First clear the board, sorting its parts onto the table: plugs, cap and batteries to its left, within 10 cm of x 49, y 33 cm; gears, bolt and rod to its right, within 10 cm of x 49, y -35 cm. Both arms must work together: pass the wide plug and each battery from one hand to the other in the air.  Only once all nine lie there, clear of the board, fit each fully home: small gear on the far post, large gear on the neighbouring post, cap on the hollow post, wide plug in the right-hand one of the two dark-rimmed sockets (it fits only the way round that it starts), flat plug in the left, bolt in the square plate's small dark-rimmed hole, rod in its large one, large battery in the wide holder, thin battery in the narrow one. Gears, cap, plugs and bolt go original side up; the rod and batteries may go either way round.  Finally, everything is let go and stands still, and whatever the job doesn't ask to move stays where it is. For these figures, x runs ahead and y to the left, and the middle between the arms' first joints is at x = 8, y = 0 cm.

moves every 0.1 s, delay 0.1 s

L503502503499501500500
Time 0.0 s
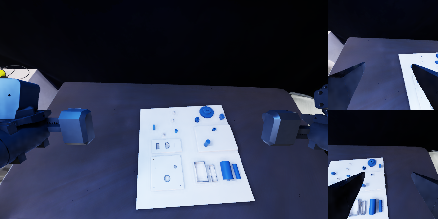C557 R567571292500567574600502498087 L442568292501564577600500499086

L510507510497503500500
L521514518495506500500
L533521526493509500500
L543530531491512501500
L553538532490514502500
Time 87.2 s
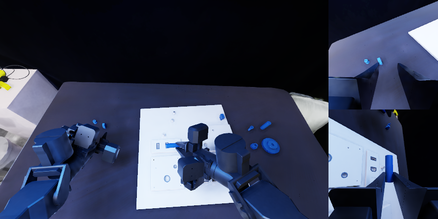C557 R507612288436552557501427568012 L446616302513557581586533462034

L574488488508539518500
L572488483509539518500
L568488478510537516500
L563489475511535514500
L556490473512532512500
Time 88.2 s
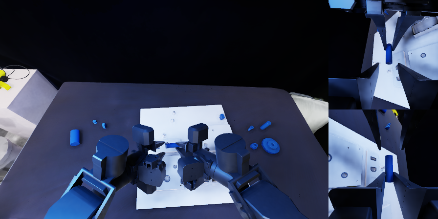C557 R507612288436552557501427568012 L498608284565552556500573432034

L501500499
hold
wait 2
L502501501
L504502502
L504502502
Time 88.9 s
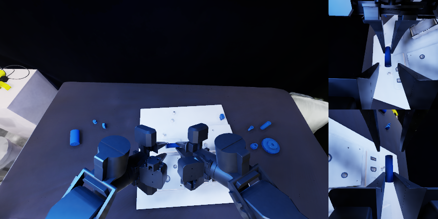C557 R507612288436552557501427568012 L498608284565552555499573432034

L504502502
L503501502
L502501502
L503502502
L503502503
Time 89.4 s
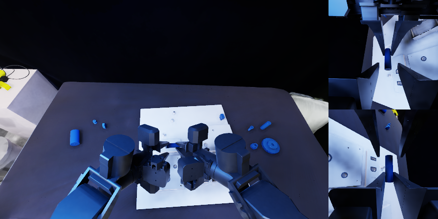C557 R507612288436552557501427568012 L500609285565552555499573432034

L503502503
L503502503
L503502503
L503502503
L503502502
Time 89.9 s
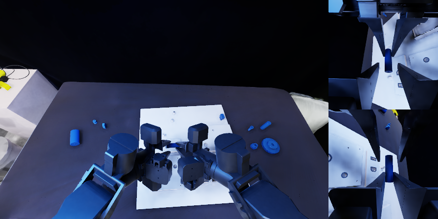C557 R507612288436552557501427568012 L501610286565552555499573432034

L502502502
L502500502
L501500501500500500466
L500500500500500500466
L500500500500500500482
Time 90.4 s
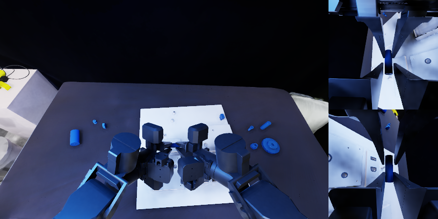C557 R507612288436553557501427568012 L502611287565552555499573432011

L500500500500500500489
L500500500500500500489
L500500500500500500489
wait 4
R500500500500500500517
R500499500500500500517
R500500501500500500516
hold
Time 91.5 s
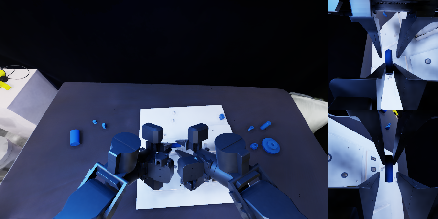C557 R507612288436552557501427568028 L502611287565552555499573432011

hold
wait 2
R502496495
R504493492
R504493491
R504494492
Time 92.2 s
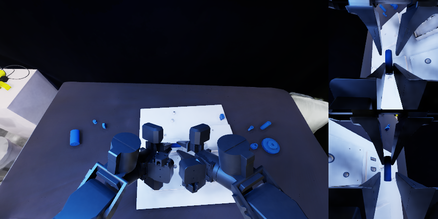C557 R508609286436552557501427568027 L502611287565552555499573432011

R502496494
R504484489 L497490493
R508470483 L494480486
R506477488 L496485490
R502493496 L498495497
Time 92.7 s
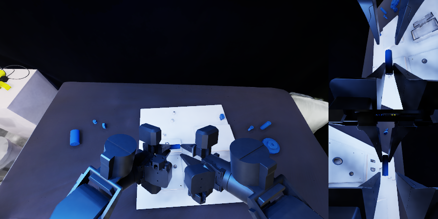C557 R510601280436552556500427568027 L500606283565552555499573432011

hold
hold
hold
L498500502499498500490
L492503507497494498490
L483507514495488496490
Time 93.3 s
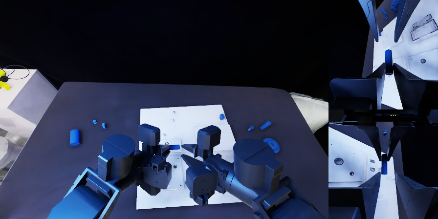C557 R510601280436552557500427568027 L500606284564552556502572431011

L473512520492483494490
L465515523489478492490
L457517526488473490490
L450519526488469488490
L443520525488466486490
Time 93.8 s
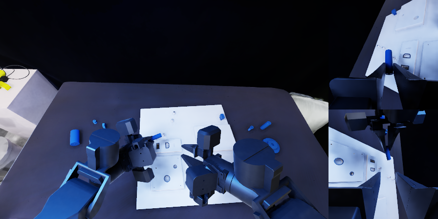C557 R510601280436552557500427568027 L481613296545555570541556428011

L438521521489465484490
L435522517490464483490
L433521512492463483490
L434521507493464483490
L436520502494465483490
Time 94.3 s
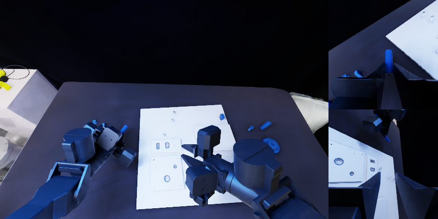C557 R510601280436552557500427568027 L448623304513559580590528465011

L441519497496467483490
L446517494498470485490
L454514492500474488490
L463511492500478490490
L473508493500484492490
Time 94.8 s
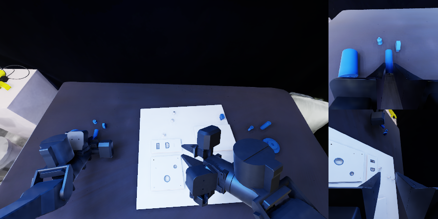C557 R510601280436552557500427568028 L423631301487561578599504513011

L484505495500490495490
L494503498500496498490
hold
hold
hold
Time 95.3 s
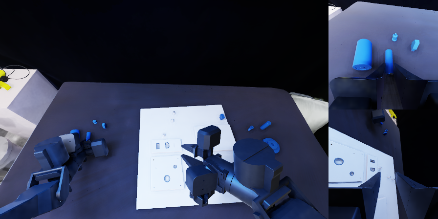C557 R510601280436552557500427568028 L419632300483562577598500522011

hold
L500504500
L500507500
L500506500
L500504499
L500503499
L500504499
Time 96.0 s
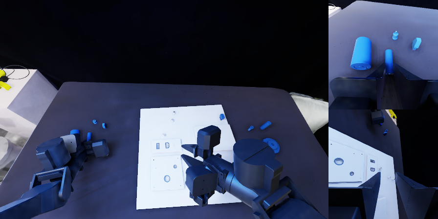C557 R510601280436552557500427568028 L419634300483561577598500522011

L500502499499500500514
L500501499499500500513
L500501499499500500512
hold
L500492500
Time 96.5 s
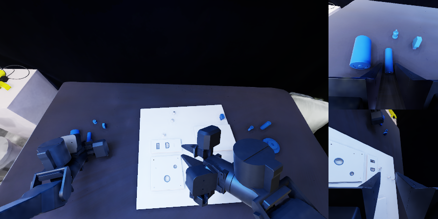C557 R510601280436552557500427568028 L419635300483562577598500522023

L500484500
L512478498498498493508
L524477495496495487508
L519485496497496490505
L506494499499498497500
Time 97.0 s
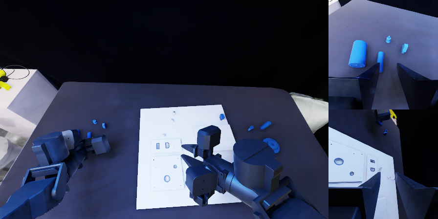C557 R510601280436552557500427568028 L425626298487567573596489527031

hold
hold
hold
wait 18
R501500502499501501500
R504501508497505502500
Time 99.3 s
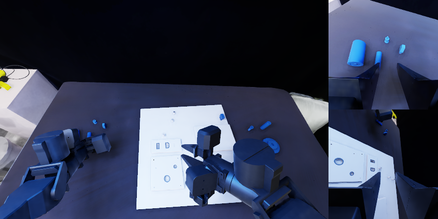C557 R510601280436552557501427568028 L425626299486566574596490526031

R509504516494510504500
R514507524491515506500
R519509530488520509500
R524511535487523511500
R529513538486526512500
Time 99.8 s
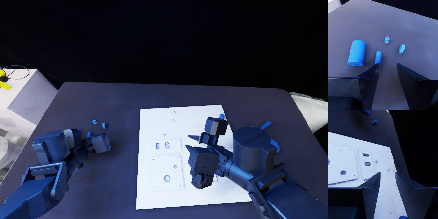C557 R517604292447555564529441575028 L425626299486566573596490526031

R533515540486528514500
R537517540486529515500
R540519539487531516500
R542520537488531516500
R543521533490530516500
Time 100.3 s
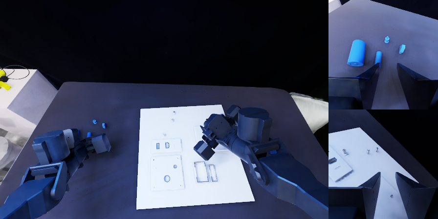C557 R536614312469560574577471557028 L425626299486566573596490526031

R543520529492528516500
R541519524493526515500
R536518520494523513500
R530515516496519510500
R522512511497513508500
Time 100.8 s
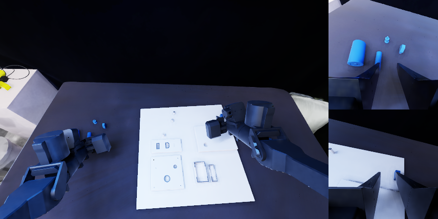C557 R555623323487564576598497520028 L425626299486566573596490527031

R514507506498508505500
R506503502499503502500
hold
hold
hold
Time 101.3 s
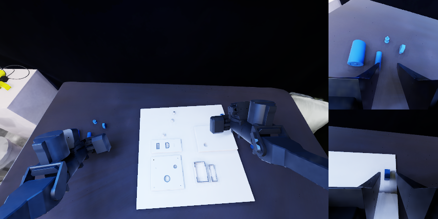C557 R559625325490564576599501513028 L425626299486566573596490527031

hold
R500503500500502500500
R499506500500504500500
R499511499500503500500
R500514499
R501515500
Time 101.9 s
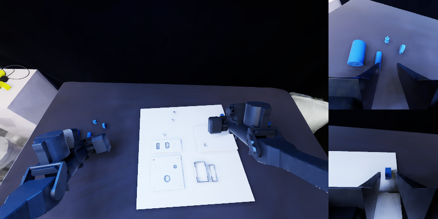C557 R559629324493564576600500509028 L425626299486566573596490527031

R500513500
R500508500
R500504499
R500502500
R500502500499500500472
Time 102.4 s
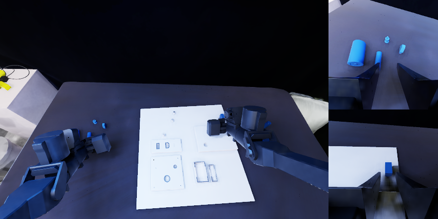C557 R559632325493564576600500509028 L425626299486566573596490527031

R500501500500500500472
R500499500500500500486
R500500499500500500491
R500500500500500500491
R500500500500500500491
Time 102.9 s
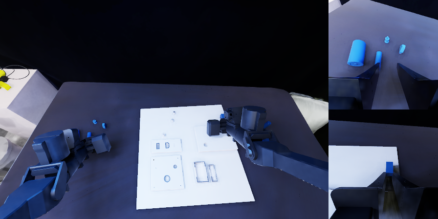C557 R559632324493564576600501509009 L425626299486566573596490527031

R500495500
R500490500
R490482493501493496491
R480477486503487492491
R484486489502490494491
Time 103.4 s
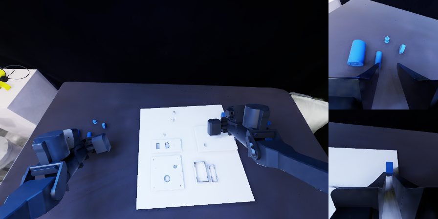C557 R555626322489564576598495518009 L425626299486566573596490527031

R494496496501496498491
hold
hold
hold
R497500499499499499491
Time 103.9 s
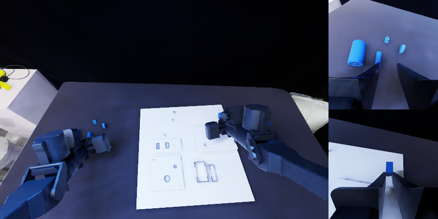C557 R554625321488563577598493521009 L425626299486566573596490527031

R488498496500494496491
R477495492501487493491
R466494486501480489491
R458491481502475486491
R453490476503472483491
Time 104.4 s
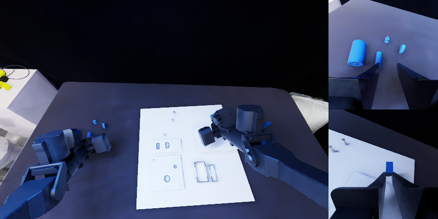C557 R541622316478565573587480545009 L425626299486566573596490527031

R450489471504469482491
R450490467505467482491
R452490464506466483491
R456490463507467484491
R461491463508469485491
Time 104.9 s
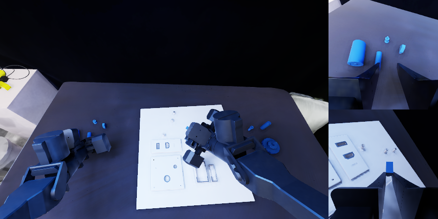C557 R516617300458568560540455580009 L425626299486566573596490527031

R467492465508472487491
R474493470507477490491
R482495478505483493491
R490497486503490496491
R496499495502496498491
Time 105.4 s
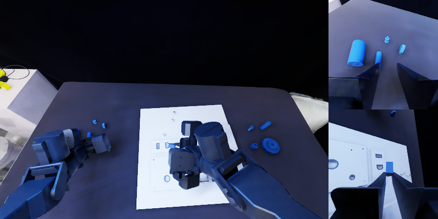C557 R504614287449570550501443582009 L425626299486566573596490527031

hold
hold
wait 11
L501500500
L504499500500500497500
L509499502501499494500
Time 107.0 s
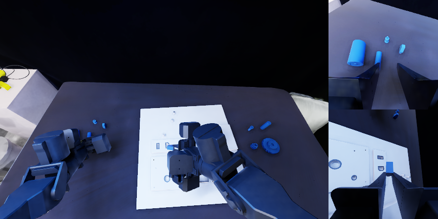C557 R504614287449570550501443582009 L425626298487567573596490527031

L514497504501498492500
L519496504501498489500
L522496504501497487500
L526495504500496485500
L530494504500496483500
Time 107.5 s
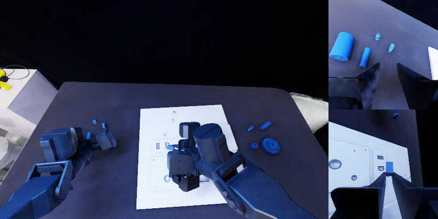C557 R504614287449570550501443582009 L435624300496567574590471532031

L532493503499496481500
L535493501498496480500
L537492500497495479500
L538492499496494478500
L539492497495494478500
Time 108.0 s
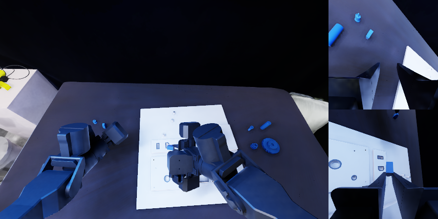C557 R504614287449570550501443582009 L452621301512569572572444541031

L540492495493494478500
L540491493492494478500
L540490491491494478500
L539490489491494479500
L537491488490495480500
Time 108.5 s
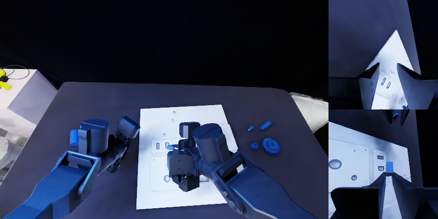C557 R504614287449570550501443582009 L471617297530570565542429557031

L535492487489494481500
L533491487489494483500
L531492486489495485500
L528492486489495486500
L525493487490496488500
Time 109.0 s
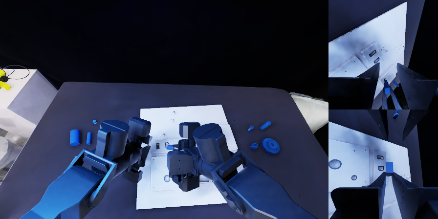C557 R504614287449570550501443582009 L487613290544570556515433573031

L522493488491497489500
L518494489491497491500
L514495491493497493500
L510497493495498495500
L507497496497499497500
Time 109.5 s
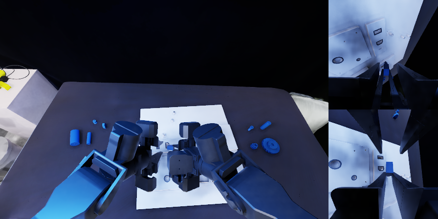C557 R504614287449570550501443582009 L496611285551570549501442582031

L503498498
hold
hold
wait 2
L502502501
L503503501
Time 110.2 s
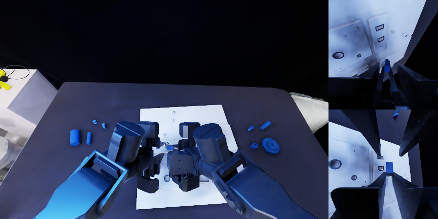C557 R504614287449570550501443582009 L496611285552570548501443582031

L504504501
L503503501
L503503501
L502503502
L502503503
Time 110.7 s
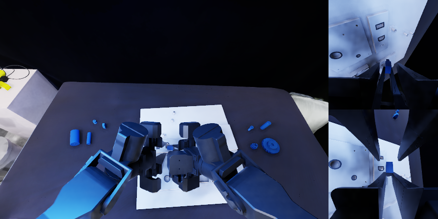C557 R504614287449570550501443582009 L498612286552570548501443582031

L502503503
L503503502
L503503502
L502504503
L502504503
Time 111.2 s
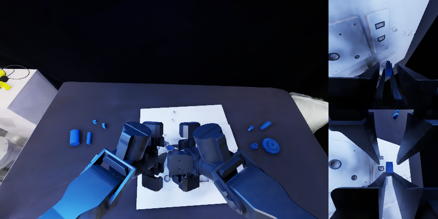C557 R504614287449570550501443582009 L499614287552571548501443582031

L502502502
L502501501
L501500501501500500469
L500500501501500500469
L500501500500500500484
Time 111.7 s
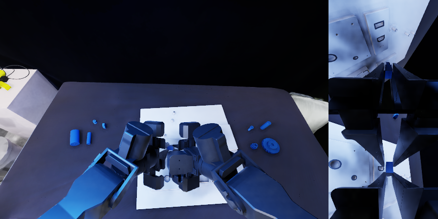C557 R504614287449570550501442582009 L500615287552570549501443582008

L500500500500500500492
L500500500500500500492
L500500500500501500492
hold
hold
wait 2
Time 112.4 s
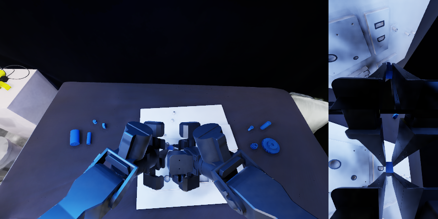C557 R504614287449570550501442582009 L500615287552570548501443582008

hold
hold
R500500500500500500517
R500500500500500500517
R500500500500500500516
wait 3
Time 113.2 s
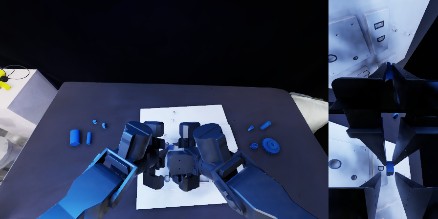C557 R504614287449570550501442582025 L500615287552570548501443582008

hold
R503496497
R506492495
R507491494
R506493494
R503496496
R507483492500500500509 L495490495
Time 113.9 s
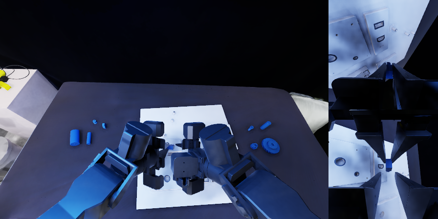C557 R507610284449570550501443582025 L500615287552570548501443582008

R512468488500500500509 L490479491
R509475492500500500505 L492485493
R502492497 L498495497
hold
hold
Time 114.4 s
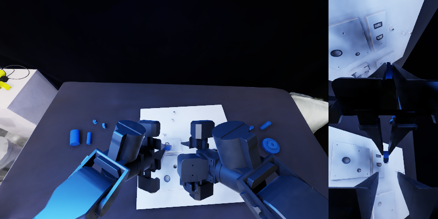C557 R510602281449570550501442582035 L497609285552570549501443582008

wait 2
L499501501
L497502502500501503492
L494503505501502505492
L491504508502503507492
L488507510502504510492
L485508512501505512492
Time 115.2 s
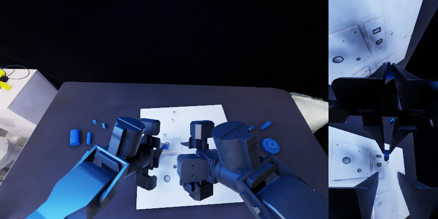C557 R510602281449570550501443582035 L494611287548574547510442581008

L482509513501506513492
L479510514501508515492
L477512514500509516492
L474512514499510517492
L472512513498512517492
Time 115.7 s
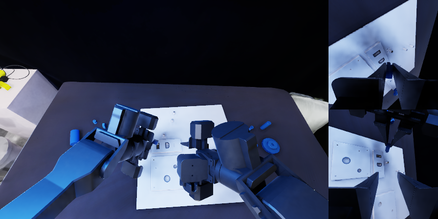C557 R510602281449570550501443582035 L484617294534585541535448578008

L469512512497514517492
L468513510496515516492
L467513509494515516492
L466512507493516515492
L465511505493517514492
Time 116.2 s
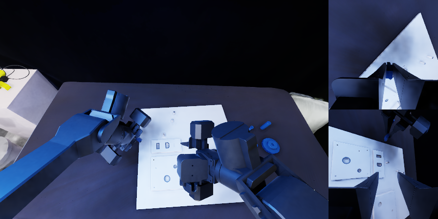C557 R510602281449570550501443582035 L468623299518595526567469568008

L465511503492518512492
L465511502491518510492
L466509500490518509492
L467508498490518507492
L469508497490518506492
